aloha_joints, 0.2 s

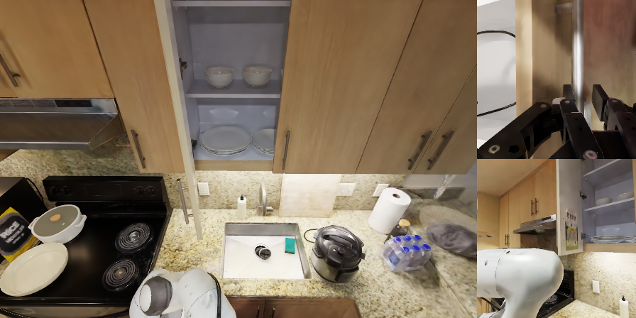R joints 46 91 38 -89 -98 110 49, 132 456 -70, 46 -28 -84, -89 -12 -44, 25. Camera -124 4 1273, 81 13 -57, 16 -99 0
[0.806, 1.588, 0.671, -1.552, -1.717, 1.915, 0.855, 0.29]

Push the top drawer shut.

[0.819, 1.602, 0.654, -1.521, -1.719, 1.935, 0.837, 0.29]
